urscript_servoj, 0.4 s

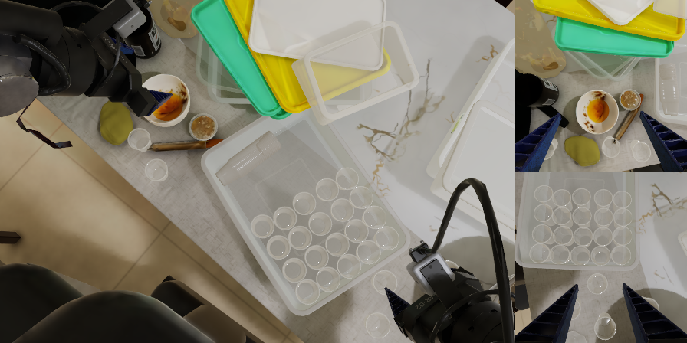R joints -14 -78 14 -127 -86 63 -120, 304 -215 130, 18 48 -86, 94 -35 0, 60. L joints -3 38 25 -138 53 101 86, 345 312 178, 55 -16 -82, -27 -96 1, 103. Camera 186 -15 821, 19 13 -97, 57 -82 0
servoj([-0.2396, -1.3642, 0.2517, -2.2204, -1.5036, 1.1069, -2.0859]) # right
rq_move(106) # right
servoj([-0.0494, 0.6604, 0.4415, -2.4153, 0.9259, 1.7553, 1.5038]) # left
rq_move(0) # left

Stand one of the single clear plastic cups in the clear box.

servoj([-0.2145, -1.3735, 0.2416, -2.2380, -1.5035, 1.0995, -2.0853]) # right
